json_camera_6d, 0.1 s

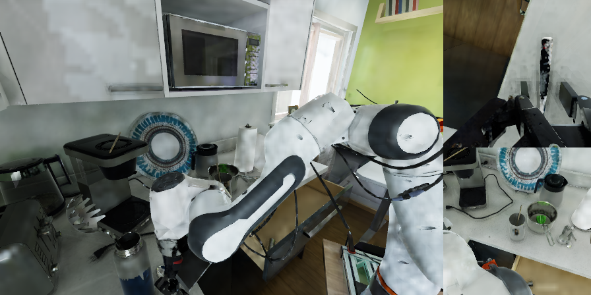R -109 390 497, 1 94 35, -58 29 -76, 40. Camera 565, 1 -93 -36
{"arm": {"position": [-0.109, 0.390, 0.497], "rotation": [0.814, 0.191, -0.548, -0.580, 0.292, -0.761], "gripper": 0.040}}

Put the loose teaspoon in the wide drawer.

{"arm": {"position": [-0.110, 0.394, 0.498], "rotation": [0.810, 0.212, -0.547, -0.587, 0.284, -0.758], "gripper": 0.040}}
